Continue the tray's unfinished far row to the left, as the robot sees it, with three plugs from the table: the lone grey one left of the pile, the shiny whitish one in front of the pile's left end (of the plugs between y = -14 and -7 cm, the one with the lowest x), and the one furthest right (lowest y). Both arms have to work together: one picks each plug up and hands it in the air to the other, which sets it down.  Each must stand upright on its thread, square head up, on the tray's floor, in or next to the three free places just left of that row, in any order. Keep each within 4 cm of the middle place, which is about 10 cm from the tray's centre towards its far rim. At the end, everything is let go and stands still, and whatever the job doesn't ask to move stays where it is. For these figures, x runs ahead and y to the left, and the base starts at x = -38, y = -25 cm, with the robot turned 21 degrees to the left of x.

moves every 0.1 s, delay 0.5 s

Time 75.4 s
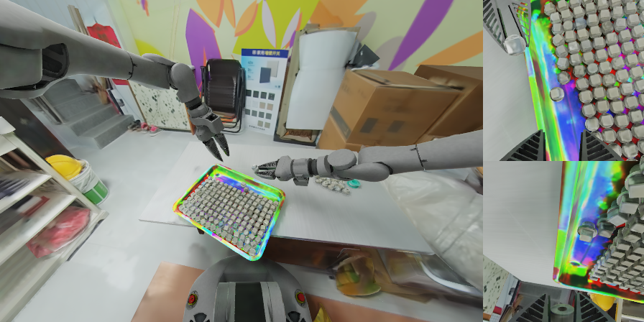C541 R514623377430551549457524413022e624531285 L481609382535594497433523430031e427494313 E500542

R482505499501502504490 L502497501
R482501504502503505493 L502498501
R482502502502502505493 L502499500
R486502501501501504493
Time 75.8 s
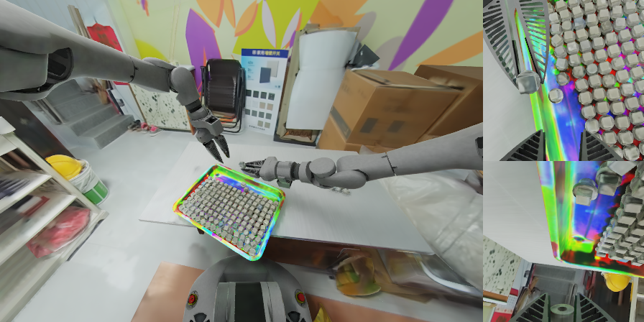C541 R499622381428541555449523417022e619537291 L481610382535593497433523430031e428495313 E500542

R488501500501501503490
R490500501502501502490
R492500501501501502490
R493500501
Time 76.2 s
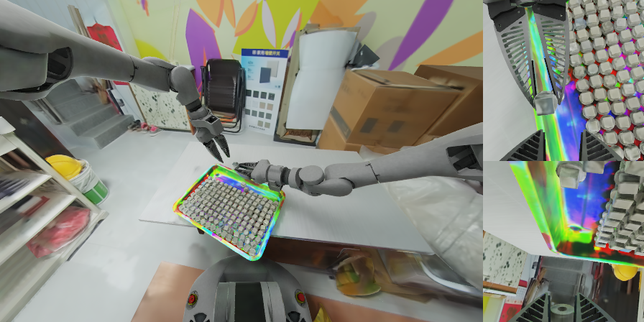C541 R493623382428536559445521419022e615543294 L482610382536593497433524430031e428495313 E500542

R494500501501501501490
R494500502501501502490
R494499501501501502504
R495499501501500501490
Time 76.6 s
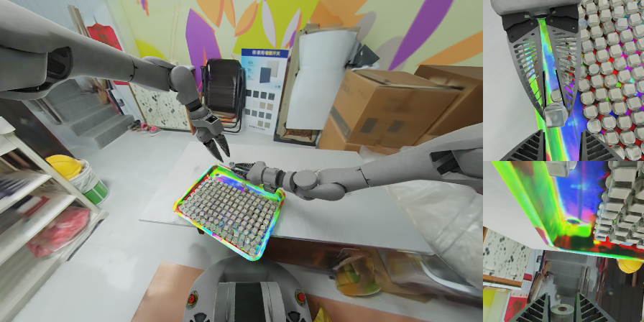C541 R489623382427533560443520420022e612547295 L482610382536593497433524430031e428495313 E500542

R497499500501500501493 Le505498500
R498499500501500500493 Le505497500
R499499500500500500493 L501497502
L499499502
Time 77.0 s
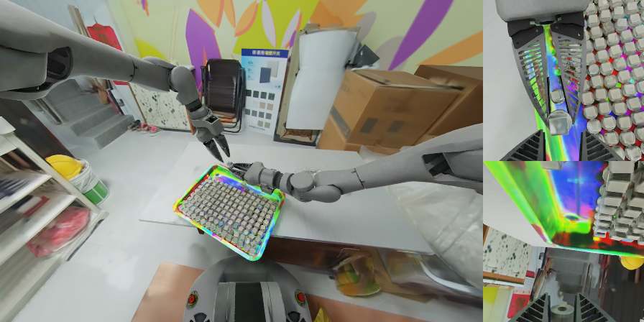C541 R487624383428531562441520421022e611548296 L482610382536593497433524430031e428495313 E500542

hold
hold
hold
hold
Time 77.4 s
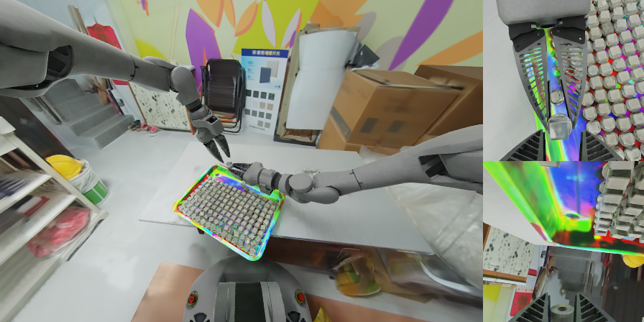C541 R486623383428530562441520422022e611549296 L482610382536593497432524430031e429494313 E500542

hold
hold
L503504500499498500500
L505509501498495500500
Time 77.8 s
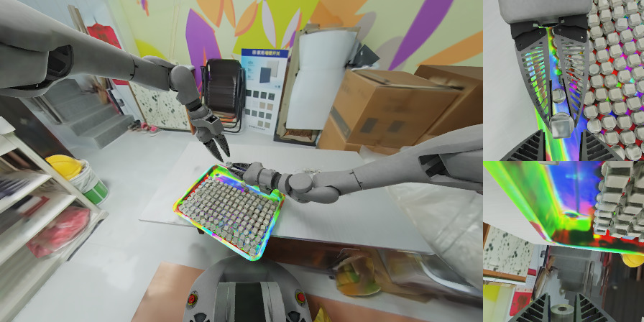C541 R486623383428530562441520422022e611549296 L482610382536593497432524430031e429494314 E500542

L504513501497493501500
L503514499497494502500
L503512498497496501500
L503510498498498501500
L501508499
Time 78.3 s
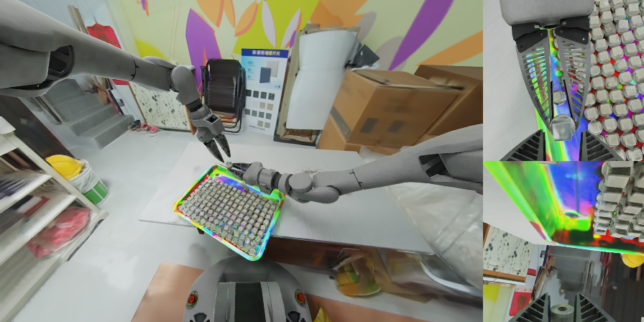C541 R486623383428530562441520422022e611549296 L483610382536593497435524428031e430495314 E500542

L501507499
L501506500
L500506500
L500506500
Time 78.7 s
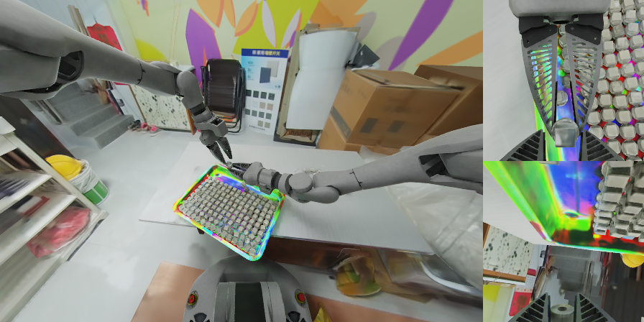C541 R486623383428530562441520422022e611549296 L484614382535593496438520424031e431496315 E500542

L500505500
L499504500
L498504500500499500478
L498504500500499500478
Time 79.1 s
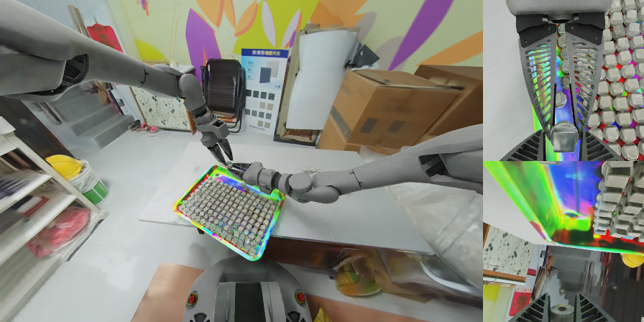C541 R486623383428530562441520422022e611549296 L485616382535593496438520424031e432497315 E500542

L498504499500499501489
L498502500500500501493
L498501500500500501493
L498501500500500500493
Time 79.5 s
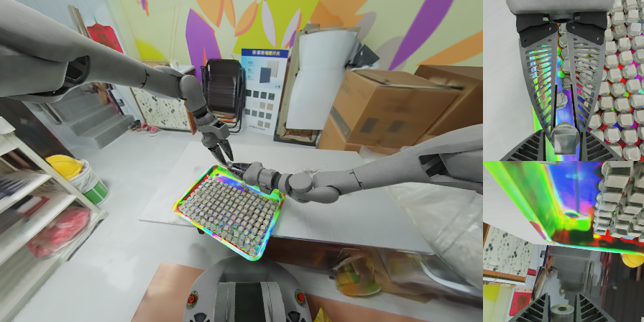C541 R486623383428531562441520422022e611549296 L486616382536593496439520424019e432497315 E500542

L498501500
L498501500
L498501500
L498501500
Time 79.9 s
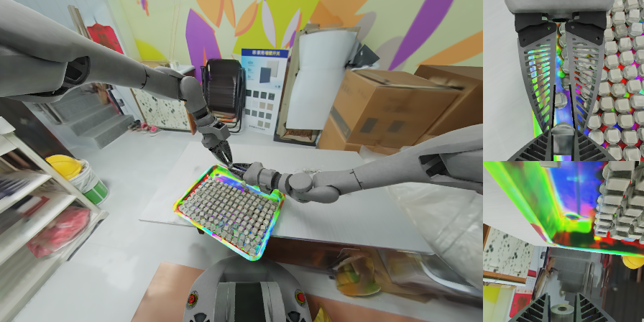C541 R487624383428531562441520422022e611549296 L486617382536593496439520423017e432497315 E500542

R499499499501500500524
R500499499501500500524
R501500499500500500516
R503501498
R512498491
R520494484
R526492485 L504502499500498503490
R529491488 L507504498500497506490
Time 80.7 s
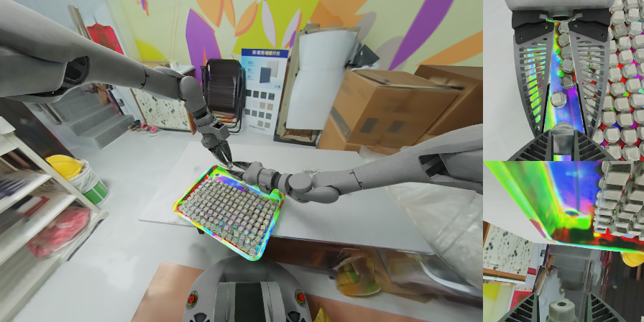C541 R486623383428530562441520422044e612548296 L485617382535593497439520423017e432497315 E500542

R534492491 L510504498500497507490
R537493494 L511505498500497507490
R529495498e515498475 L508504498500498505490
R529496499e513499474 L508505498500498504490
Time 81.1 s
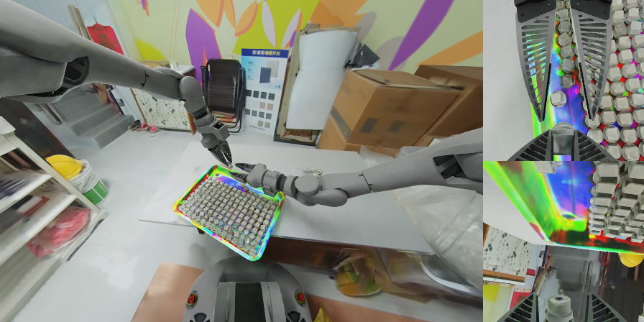C541 R492621377427531562441520421044e616546291 L485618382534594497440519423017e433497315 E500542

R535500496 L508508498501497505490
R535501497 L508509498501497505490
R535498501 L508510498500498505490
R538498500 L509513498500497505490
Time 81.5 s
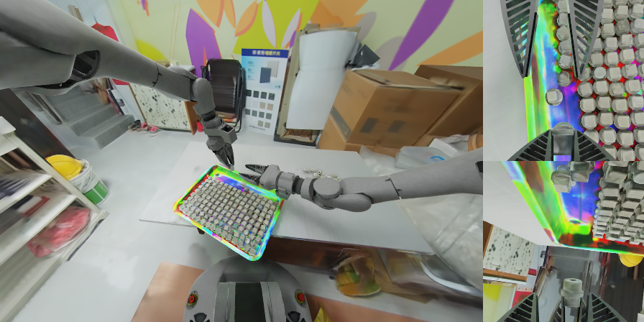C541 R504618374427530562441520421044e623543281 L488621381526597497441514420017e438495316 E500542

R537499500 L508514497500497505490
R537499502 L509516496500497505490
R538499501 L509519496499497505490
R533500501 L508516497499498504490
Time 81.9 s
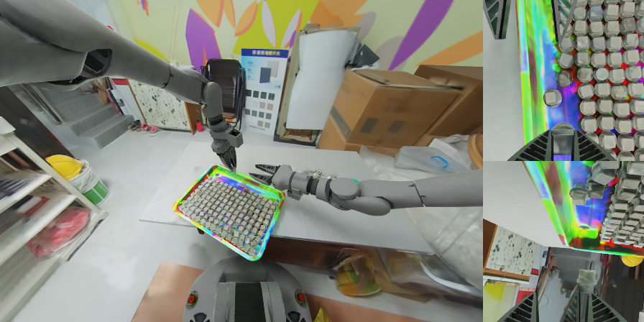C541 R516618373427530561442519421044e628542272 L490624380519598499443511418017e443494316 E500542

R529500501 L507517497500498504490
R526501501 L507517497500498504490
R525501501e501494497 L507516498500498504490
R518501501e501493501 L505511498500498503490e506511502
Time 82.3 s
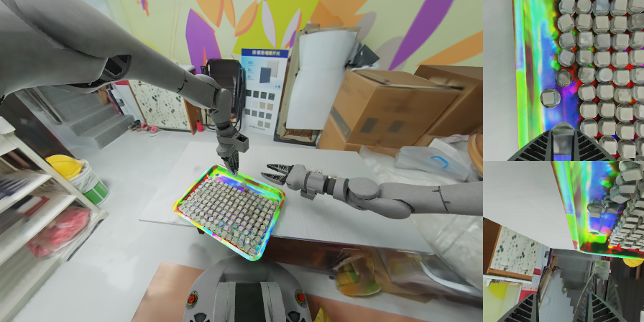C541 R531618372427530562442520421044e630541263 L493631379511599500446506416017e450497317 E500542

R511492507 L504511498500498502490e504510502
R508495505 L500512498499498502490
R509500501 L501511499499499503490
R508501500 L501508498
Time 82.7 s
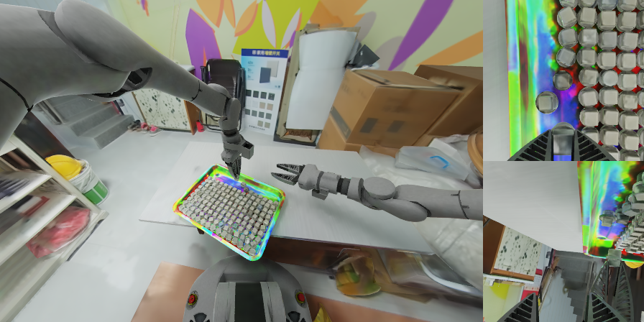C541 R540620371427531561441519421044e631540260 L494637379506600500448504415017e455501318 E500542

R507501501e500493506 L501507498500499502490
R506501501e500492508 L500506499
R504493507 L501506500
R505495505 L501505500500499501490
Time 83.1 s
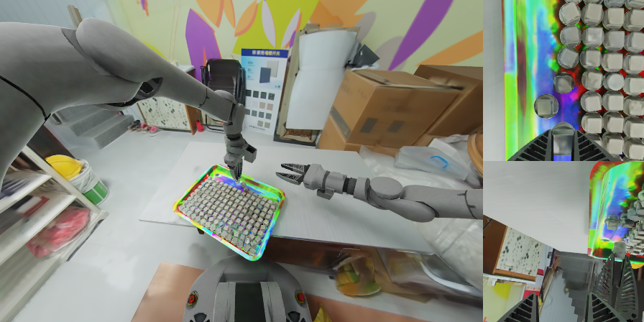C541 R543617372427530562442520421044e631538260 L495641379503600500449502414017e458504318 E500542

R506501502 L501505500
R505501501 L501503500
R503501501
R502501500
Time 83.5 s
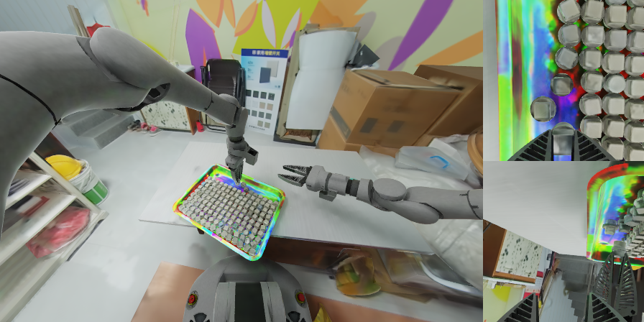C541 R545617372427530561442520421044e631537260 L495644378501600500450501413017e460506318 E500542

R502501500
R502502500
R501502500
hold
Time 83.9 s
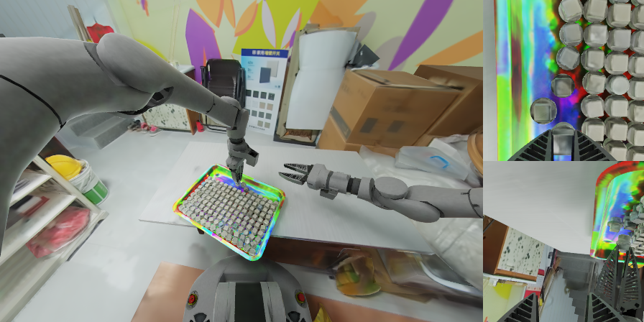C541 R546617372427530562442520421044e631537261 L496645379501600500450501413017e461508319 E500542

hold
L499502500
L498504500
L498505500
L498505500
L499504501
L500504501
L500505501
L501505500
L501503500
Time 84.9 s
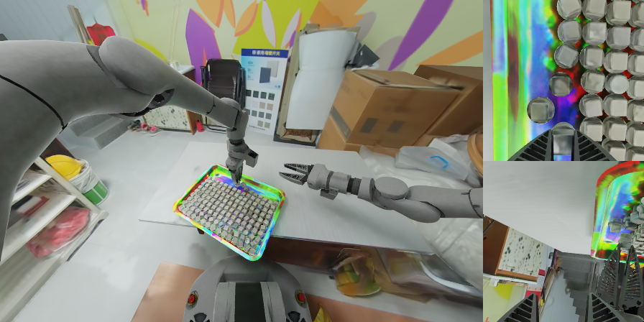C541 R546617372428530562441520422044e631537260 L495646378500600500451500413017e461509319 E500542

L502503501
L501505501
L502506500
L502504500
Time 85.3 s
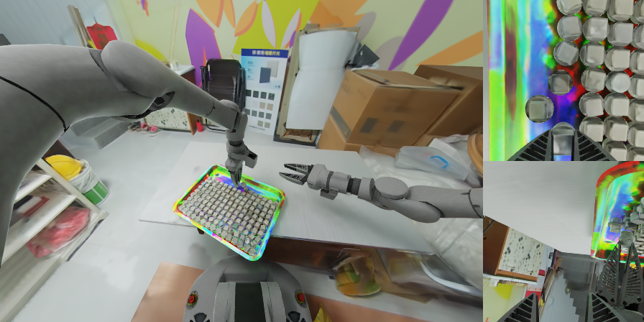C541 R546617372428530562441520422044e631537260 L494648378500600500451500413017e461510319 E500542

L502504501
L501505501
L501504500
L502503500
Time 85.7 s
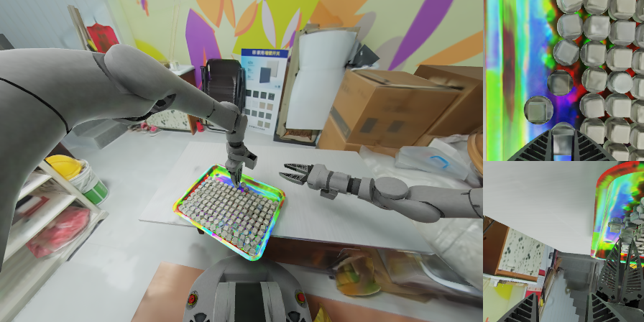C541 R546617372428530562441520422044e631537260 L494650378500600500452500413017e461511319 E500542

L502503501
L502503501
L502503500
L502503500
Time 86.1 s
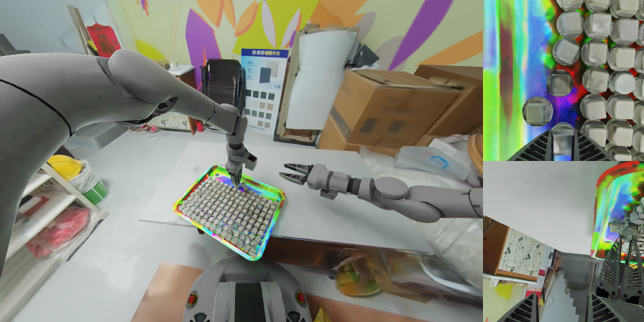C541 R546617372428530562441520422044e631537260 L494651378500600500452500413017e462512319 E500542

L501503500
L501503501
L500500500500500500490
hold
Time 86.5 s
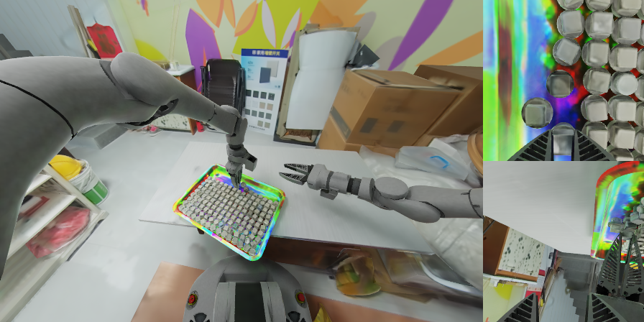C541 R546617372428530562441520422044e631537260 L494652378500600500451500413017e462513319 E500542

hold
L500499500
L501498500
hold
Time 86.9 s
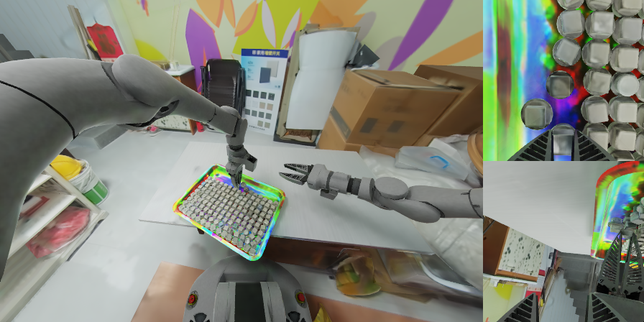C541 R546617372428530562441520422044e631537260 L494653378500600500452500413017e462513319 E500542

L501498500500500500514
L501498500500500500510
L501498500500500500508
L501498500
L501493500
L501487500
L500477501
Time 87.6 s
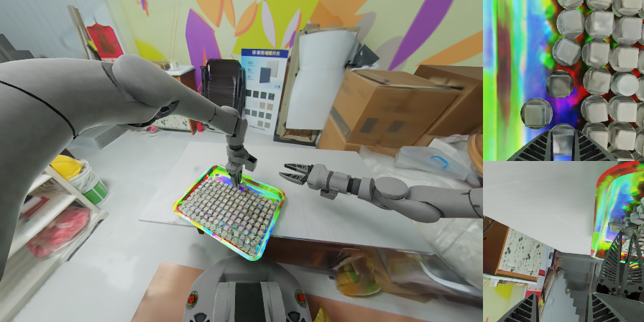C541 R546617372428530562441520422044e631537260 L494652378500600500452500412025e462513319 E500542

L500470502
L500464503501500500509
L500462503501500500509
L499466502500500500505
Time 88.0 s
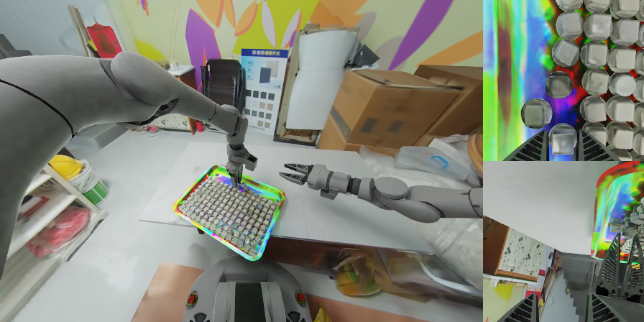C541 R546617372428530562441520422044e631537260 L494650378500600500451500413025e462511319 E500542

L499472503e489484497
L500484502e491492499
L497496502
L498500501
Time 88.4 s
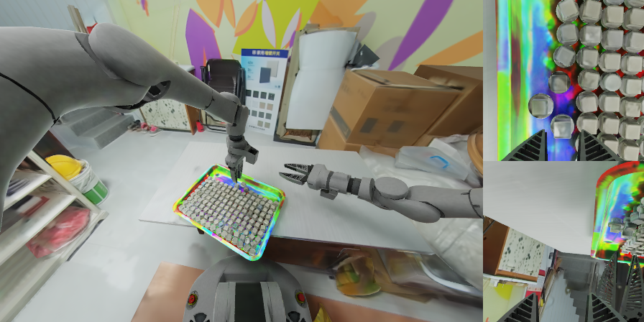C541 R546617372428530562441520422044e631537260 L495638378500600500451500413032e460503318 E500542

hold
hold
hold
hold
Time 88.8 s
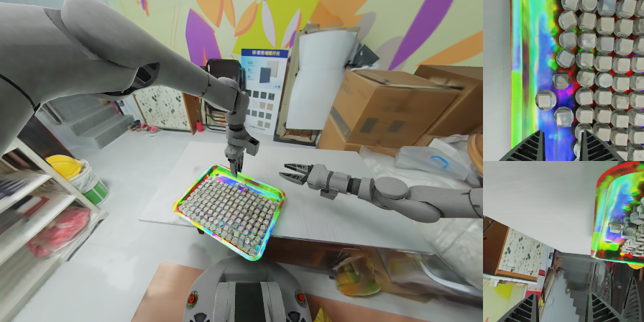C541 R546617372428530562441520422044e631537260 L495631378500600499451499413033e457499317 E500542

hold
hold
hold
hold
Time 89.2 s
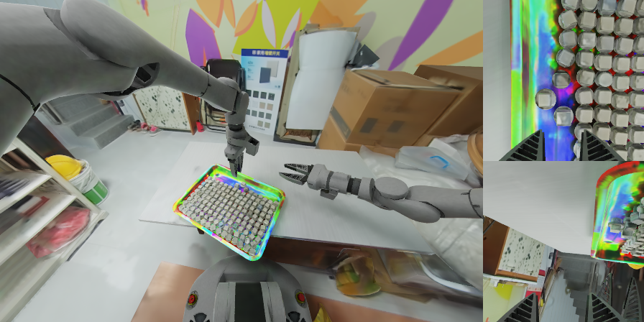C541 R546617372428530562441520422044e631537260 L495631378500600499451499413033e457499317 E500542

hold
hold
hold
hold
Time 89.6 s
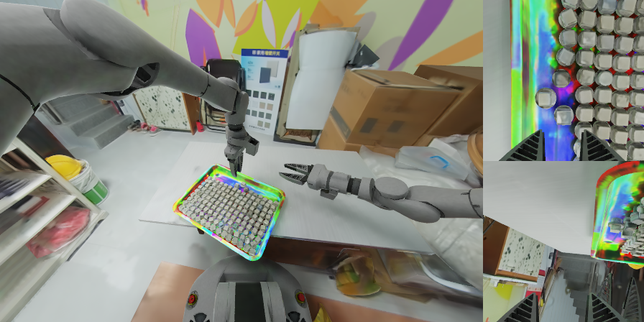C541 R546617372428530562441520422044e631537260 L494631378500600500451500413033e457499317 E500542

hold
hold
hold
hold
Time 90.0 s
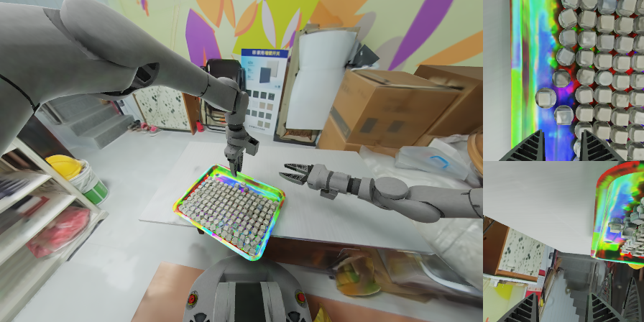C541 R546617372428530562441520422044e631537260 L494631378500600500451500413033e457499317 E500542

done
